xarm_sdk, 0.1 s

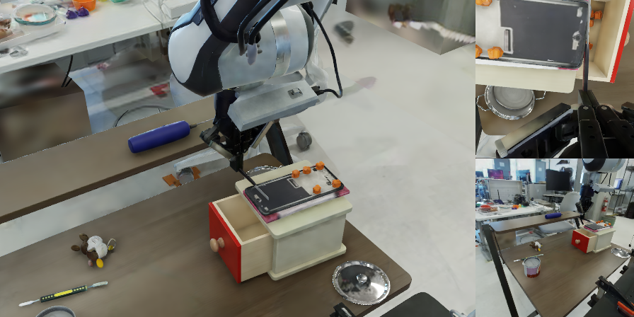R 645 -111 172, 3 0 -100, -5 100 0, 3. Camera 23 259 732, 68 -41 -60, -51 -86 0
arm.set_servo_cartesian([644.6, -111.3, 172.2, -179.8, 1.9, -177.2])
arm.set_gripper_position(25)

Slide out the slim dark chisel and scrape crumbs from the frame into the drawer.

arm.set_servo_cartesian([629.0, -124.1, 173.2, -179.9, 0.4, -162.6])
arm.set_gripper_position(0)
